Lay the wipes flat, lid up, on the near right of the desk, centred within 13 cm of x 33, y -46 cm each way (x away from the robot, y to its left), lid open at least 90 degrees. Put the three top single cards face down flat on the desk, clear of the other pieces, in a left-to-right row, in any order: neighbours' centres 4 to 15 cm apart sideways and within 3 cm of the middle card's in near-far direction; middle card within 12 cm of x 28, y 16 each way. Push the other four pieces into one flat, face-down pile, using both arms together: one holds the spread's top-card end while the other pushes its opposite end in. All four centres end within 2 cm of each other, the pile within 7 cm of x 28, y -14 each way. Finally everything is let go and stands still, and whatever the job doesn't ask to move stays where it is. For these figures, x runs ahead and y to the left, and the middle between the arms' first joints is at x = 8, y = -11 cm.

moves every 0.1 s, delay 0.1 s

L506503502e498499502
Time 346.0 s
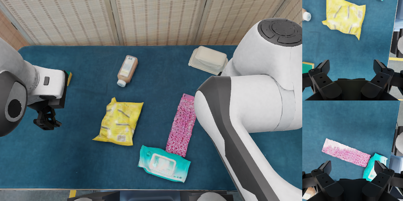C567 R551645306501600499504499400085e558560189 L429644304502600500503500400085e432558186

L521513505500503500500e493496509
L545528508500506501500e488492520
L566542506500508501500e485488531
L580549498500509501500e487487538
L587553485500510500500e492488542
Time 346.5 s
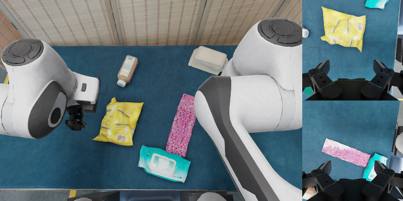C567 R551645306501600499504499400085e558560189 L450657306500600499493499400085e429556194

L589556471500511500500e500490544
L585557456500511500500e508492543
L573553446500511500500e515495538
L559546442501510500500e518497530
L543538446500508499500e519499522
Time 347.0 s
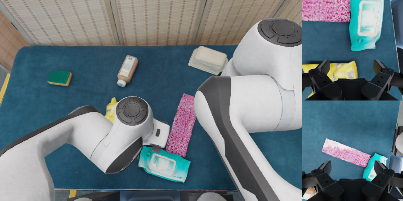C567 R551645306501600499504499400085e558560189 L492685285499600499471499404085e430551214

L527528456500506499500e517500515
L513516474e511500508
L504505492e503500502
hold
hold
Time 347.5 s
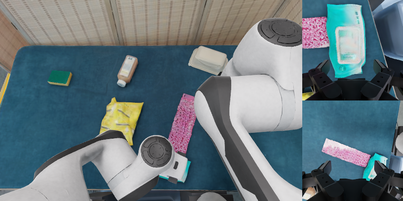C567 R551645306501600499504499400085e558560189 L503695269500600500464500407085e437551220

hold
hold
R503501514500493500500 L509511498
R506501528500486500500 L517521497
R509502537500484501500 L520530498500499500500
R509502535500484501500 L515530500
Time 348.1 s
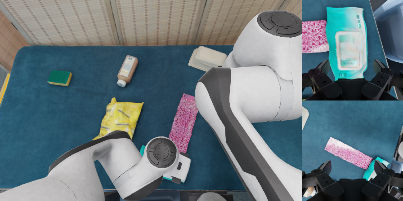C567 R552645313500600499518499402085e558557195 L507700268500600499464499407085e442552225

R508500532500483500500 L506521501
R507500533500484500500 L502516500
R507501532500486500500 L500506501501499500460
R507501526500488500500 L500502501500499500460
R505500519500490500500 L500499501500500500460
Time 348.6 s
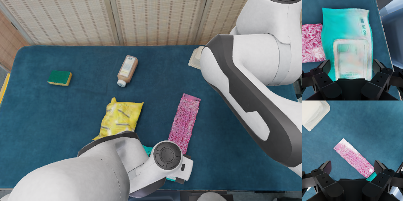C567 R556646329500600500545500411085e560552213 L509709268500600499466499406077e452555234

R502500512500494500500 L500499500500500500460
R503501510500495500500 L500500500500500500460
R502501510500494500500 L500501500500500500460
R503500512500495500500 L500501500500500500460
R502501510499496500500 L500501500500500500460
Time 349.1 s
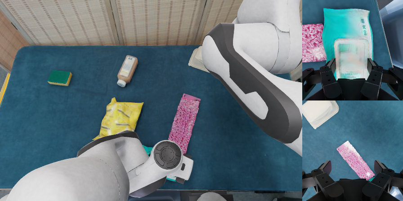C567 R557646336500600500555501417085e560551219 L509709269500600499466499406059e452555234

R502501508500497500500
R501500507500497500500
R502500508500496500500
R501501508499496500500
R501501505
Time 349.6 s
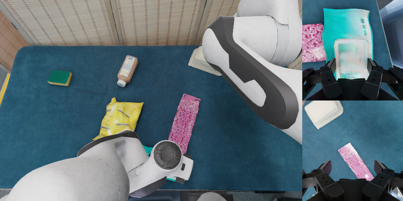C567 R558646340500600500561500420085e560551223 L509709269500600499466499406059e452555234

hold
hold
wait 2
L502500497500498500490
L505499493500496500490
L510499487500493500490
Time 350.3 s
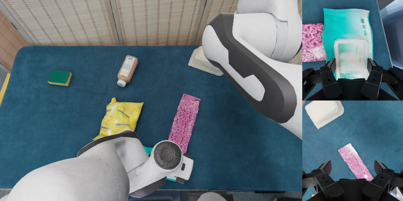C567 R558646340500600500561500421085e559551225 L510709268500600499468499405059e453555234

L515499483500491500490
L521499483500487500490
L525499484500485500490
L530499488500485500490
L533499491500485500490
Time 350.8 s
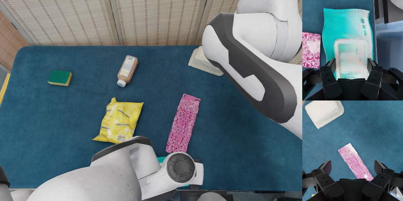C567 R558646340500600500561500421085e560551225 L519709260500600499489499401059e456556234

L535498497500487500490
L536498500500489501490
L536498503500491501490
L536498505501492500490
L535498506501495500490
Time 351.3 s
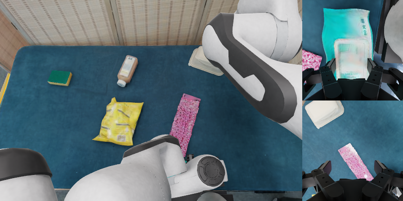C567 R558646340500600500561500421085e560551225 L537709259500600499511499401059e465560236

L535498506500497500490
L536498505500500500490
L536498504500502500490
L535498503500507501490
L536498503500511501490
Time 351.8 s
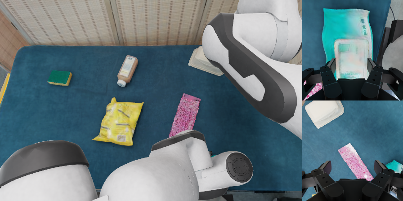C567 R558646340500600500561500421085e560551225 L554709262500600499512499401059e474566240

L534498504500515500490
L531497503500518500490
L524497505500519500490
L521497507500519500490
L517497509500519500490
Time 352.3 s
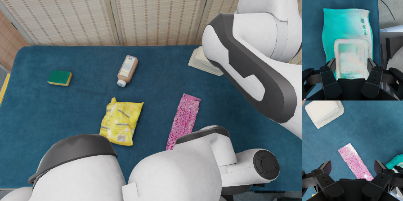C567 R558646340500600500561500421085e560551225 L569710264500600500481500402059e481573243

L515497510500519500490
L514497511500519500490
L512497512500519500490
L511497513500520500490
L510497514500519500490
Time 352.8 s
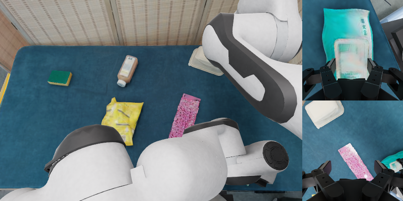C567 R558646340500600500561500421085e560551225 L576710270500600500447500415059e484577248

L510497514499519500490
L509497514500519500490
L509497514500519500490
L508497513500518501490
L505497508500511501490
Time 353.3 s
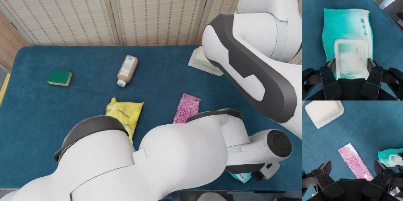C567 R558646340500600500561500421085e560551225 L580710277500600500421500439059e485581253

L505496507500509500490
L504496505500510500490
L505497507500510500490
L505496507500509500490
L504496505500509500490
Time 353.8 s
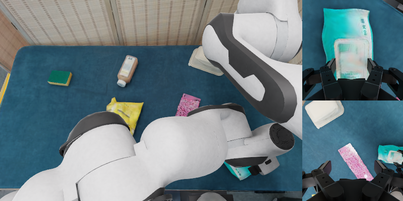C567 R558646340500600500561500421085e560551225 L582710281499600500411499454059e485584256

L504496506500509500490
L504497505500507500490
L503496503500504500490
L502496500
L501496499
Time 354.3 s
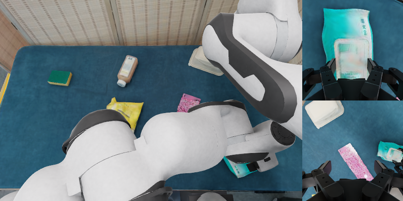C567 R558646340500600500561500421085e560551225 L583710283499600500407499464059e485585258

L501496499
L501496500
L500497500
L500498500
hold
hold
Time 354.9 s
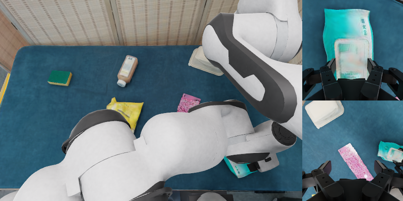C567 R558646340500600500561500421085e560551225 L583709283499600500406499465059e485584258

L500497500503500492490
L500495500506500485490
L496494499507499480490
L494496499507499481490
L498495500507500481490
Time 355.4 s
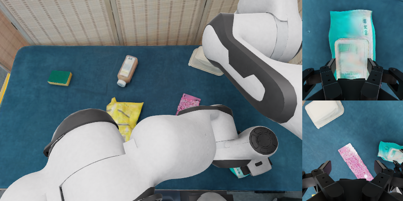C567 R558646340500600500561500421085e560551225 L584707283520598507409521465059e482579255

L498496499508500482490
L498495498508500482490
L498495498507499481490
L497495498507500481490
L497496499508500481490
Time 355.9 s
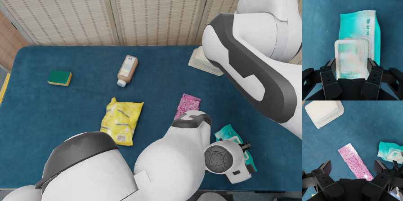C567 R558646340500600500561500421085e560551225 L582704282551584519421554470059e485577244

L498499499505500488517
L499500500502500496517
L502496504500500500517
L501497503500500500512
L500501498
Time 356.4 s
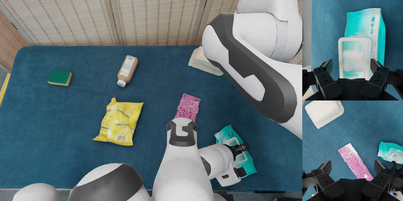C567 R558646340500600500561500421085e560551225 L582703282561575524430566473075e493581234

L500502498
hold
hold
hold
hold
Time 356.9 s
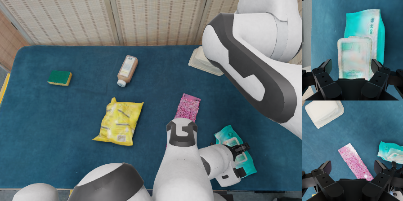C567 R558646340500600500561500421085e560551225 L582703282562575523430566473077e492580235

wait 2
L500505500497500508500
L499509500494500516500
L500502502493500520500
L498495503493500518500
L493499496492501519500
L493499492491501520500
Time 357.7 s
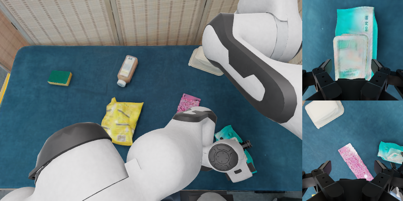C567 R558646340500600500561500421085e560551225 L580705282539590516416543467077e481575249

L490489494491501521500
L487485492492501520500
L482484490492501518500
L478482489492500519500
L473485490495500511500
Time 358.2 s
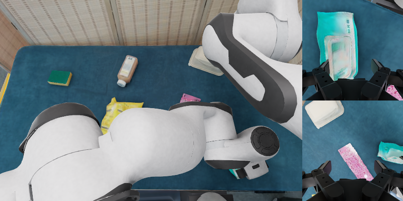C567 R558646340500600500561500421085e560551225 L573700279505600502407506464077e473573256

L470491489499501503500
L465501485
L465503485
L483489492
L496477497
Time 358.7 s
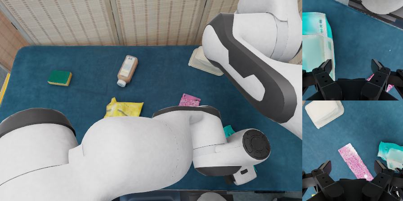C567 R558646340500600500561500421085e560551225 L558698273499600500407499464077e466566251

L508467502500500500508
L509468502499500501508
L512470503499501501506
L513470505
L507482502
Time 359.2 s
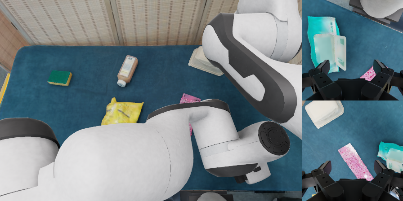C567 R558646340500600500561500421085e560551225 L563683275500600500407500464085e463562247

L501494499
L497503497
hold
hold
hold
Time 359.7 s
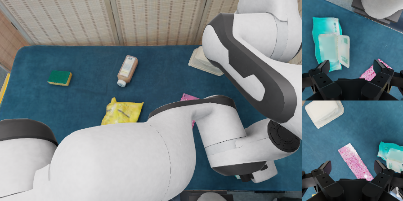C567 R558646340500600500561500421085e560551225 L564680276499600500407499464085e463562246

hold
L499500498499498500500e499499499
L497502495497494499500e499499498
L494506492495489499500e499498496
L492510489494483499500e499497494
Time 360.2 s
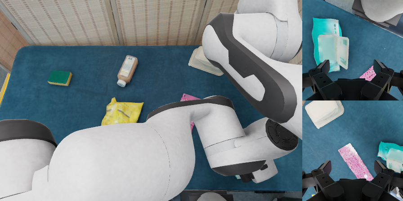C567 R558646340500600500561500421085e560551225 L563680274500600497409498459085e462562246

L491512486492478499500e499497493
L491512485491474498500e498497491
L488512487490470498500e497496490
L487513489490466499500e497495489
L486513491489462500500e497496489
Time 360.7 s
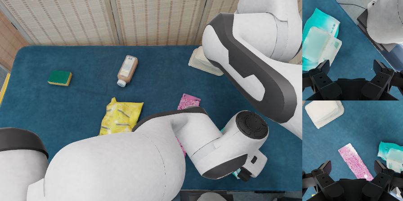C567 R558646340500600500561500421085e560551225 L558687268507598482438490422085e461560242

L485511495489460500500e496495489
L482510499489459500500e494495489
L480510502489457501500e493495489
L479510505490457501500e493495490
L477509508491457502500e493495491
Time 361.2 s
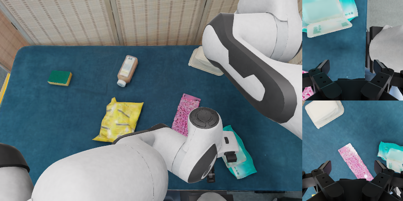C567 R558646340500600500561500421085e560551225 L548692267524593473510470405085e459558237

L474509509491459502500e492495491
L473508508491461502500e492496492
L473508509492463502500e493497494
L473507508493468503500e493497494
L476506506494472502500e494497495
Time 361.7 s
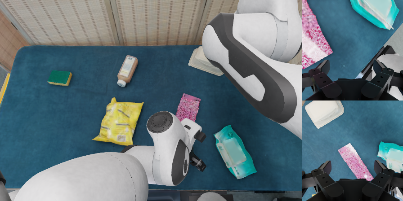C567 R558646340500600500561500421085e560551225 L534697272538591481571459443085e455556234

L480505505495477501500e495498496
L485504503496484501500e497499497
L492502501498491501500e499499498
L498500501499496500500e500500499
hold
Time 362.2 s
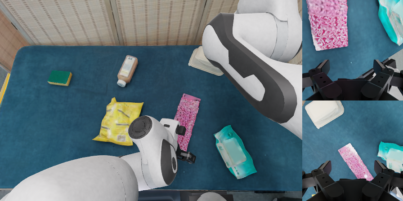C567 R558646340500600500561500421085e560551225 L526699274541590486585457471085e453555232

hold
hold
hold
hold
L502508509500499501460
L504515518500498501460
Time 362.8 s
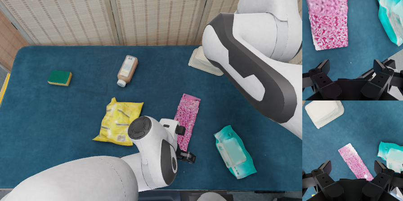C567 R558646340500600500561500421085e560551225 L526699274541590487586457472083e454555233

L506521525500498500460
L507520524500498499460
L505520518500498499463
L504523514500499500473
L502520507500500500483
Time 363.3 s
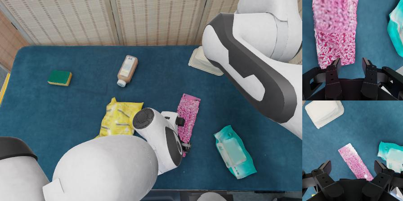C567 R558646340500600500561500421085e560551225 L528709284541590488587457475038e463561241

L502514504501500500493
L502506500
L500506499
L498507494
L496507490
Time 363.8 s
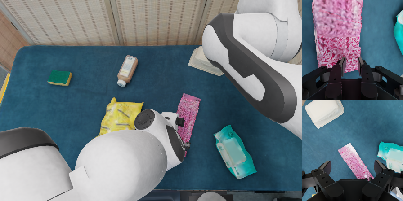C567 R558646340500600500561500421085e560551225 L529714285542590489587457475025e468564244

L493506481
L491504478
L489502473
L486501472
L477501478500504500500
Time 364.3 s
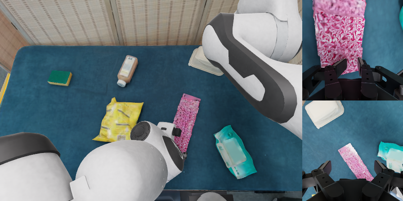C567 R558646340500600500561500421085e560551225 L525716275541590488587457475025e467563242

L470501487500507500500
L466500494499511500500
L466500495499513500500
L467500495499514500500
L466500496500514500500
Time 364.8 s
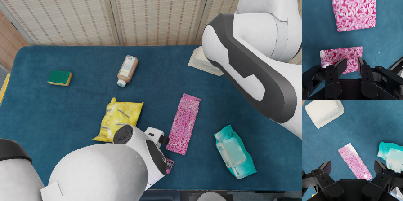C567 R558646340500600500561500421085e560551225 L510716269539590481581457460025e461559240

L465501497500514501500
L465500498500514501500
L467500498499513500500
L466500499499513500500
L466500499500514500500
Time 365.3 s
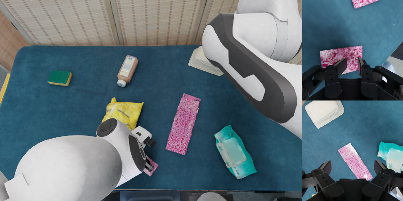C567 R558646340500600500561500421085e560551225 L493716267532590472568457440025e453557240

L465500499500514500500
L466500499499513500500
L465500500499513500500
L466500500500514501500
L466499499500514501500
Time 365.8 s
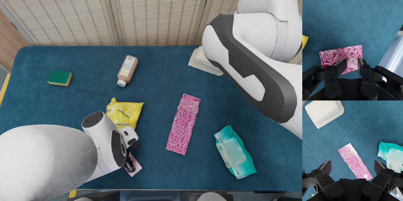C567 R558646340500600500561500421085e560551225 L475716267525590465550457425025e447556241

L466499499500514500500
L465500500500513500500
L465500500500513500500
L466500500500514501500
L466499500500514500500
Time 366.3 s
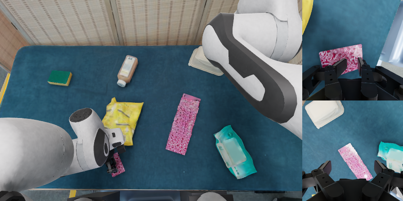C567 R558646340500600500561500421085e560551225 L458716266515590460530457415025e441555241

L465500500500513500500
L465500499500513500500
L465500500500514501500
L466499500500513501500
L466499499500513500500
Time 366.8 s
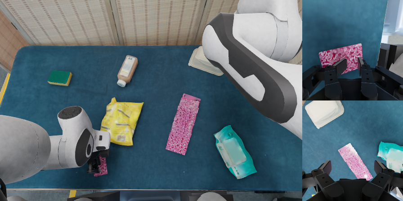C567 R558646340500600500561500421085e560551225 L440716266504590458507457410025e435554241

L465500498500513500500
L465500498500513500500
L472500499500509501500
L480500500500504501500
L491500500
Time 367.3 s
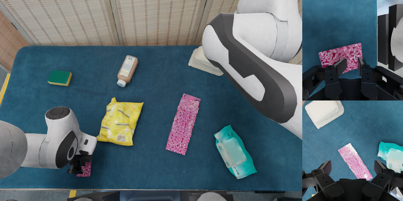C567 R558646340500600500561500421085e560551225 L425716265495590457489457410025e430554240

L497501500
L499489500
L499477500
L500465501
L499463500
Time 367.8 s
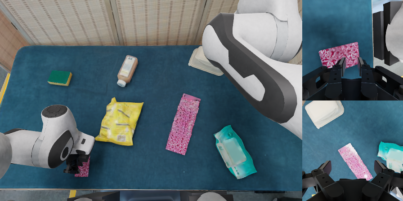C567 R558646340500600500561500421085e560551225 L424710265495590457489457411025e425553232

L499465499
L499465499
L498479500
L498494500
L499504500
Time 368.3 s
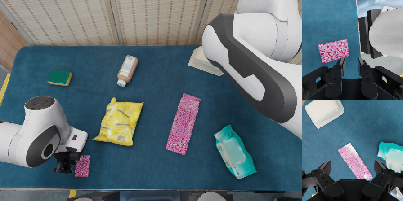C567 R558646340500600500561500421085e560551225 L423695265495590457489457410025e414554206

L500502501
hold
hold
hold
hold
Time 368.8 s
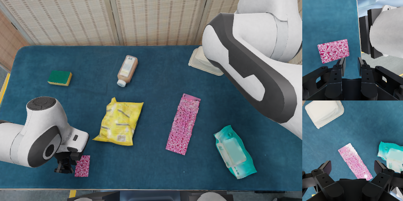C567 R558646340500600500561500421085e560551225 L423696265495590457489457411025e415554208

L501500501501499500500e500500499
L505500504501498499500e501500502
L512500508502496499500e503499506
L520500513502493499500e506497512
L526501517502491500500e508496518
L531501520502489499500e510496521
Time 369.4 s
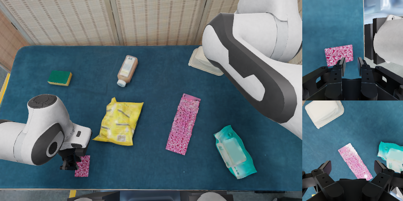C567 R558646340500600500561500421085e560551225 L429695269499591460496460409025e416553210

L537501522503487499500e512496521
L542501523504486498500e514497521
L547501524503485498500e517497522
L551502524503483498500e519498524
L555503523502482498500e522499525
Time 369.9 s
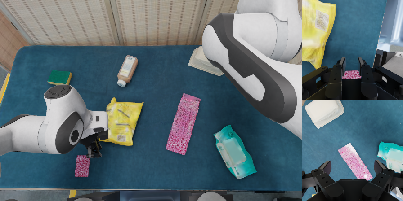C567 R558646340500600500561500421085e560551225 L450695281512593466519465408025e423552220

L558504519502481498500e523500523
L559505516501481498500e525501521
L560505513501480498500e526502519
L560506509500480498500e527503518
L559508504500480498500e527504516
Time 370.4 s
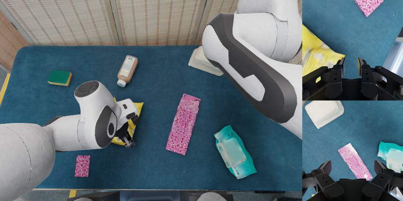C567 R558646340500600500561500421085e560551225 L480697289526593475549465420025e435552230

L556509500499480498500e527505514
L553510495498481498500e527506512
L549510491497482498500e526506510
L544510488497482499500e525507508
L539511485497483500500e524507505
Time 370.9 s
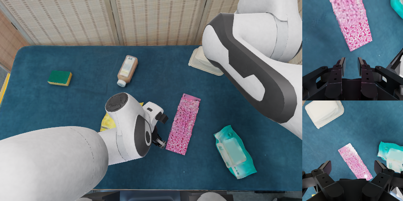C567 R558646340500600500561500421085e560551225 L508701287537591482573460444025e447555236

L533511484496485500500e522507504
L527510486496487500500e519507504
L521509487497488501500e516506503
L516508488498490501500e513505501
L511506490499494501500e510504500
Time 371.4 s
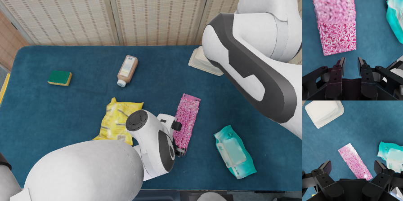C567 R558646340500600500561500421085e560551225 L524705279540590486584457467025e457557238

L506504496499496500500e506503501
L501502500e503501501
L499502501
L499502501
hold
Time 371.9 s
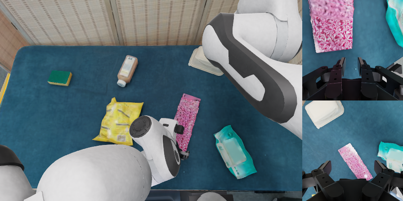C567 R558646340500600500561500421085e560551225 L526706276541590486586457471025e459558238

hold
hold
hold
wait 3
L503503514
L507506527
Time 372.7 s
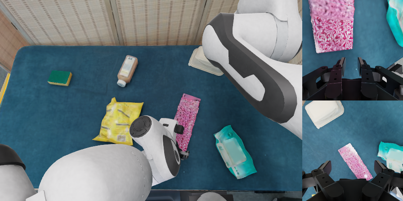C567 R558646340500600500561500421085e560551225 L526707277541590487586457471025e460559239

L508513531
L507518524499499500500
L504516510
L502512503
L500507499
